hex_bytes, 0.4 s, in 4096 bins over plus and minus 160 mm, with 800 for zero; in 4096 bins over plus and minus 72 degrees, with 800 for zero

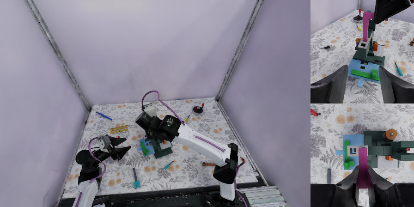R -35 614 391, -25 70 67, 94 0 35, 12. L -162 642 340, 81 -7 58, 59 -1 -81, 51. Camera 879, -1 72 70, 100 2 0

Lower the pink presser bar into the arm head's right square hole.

7A47FD865800800800E33800800800800800800697
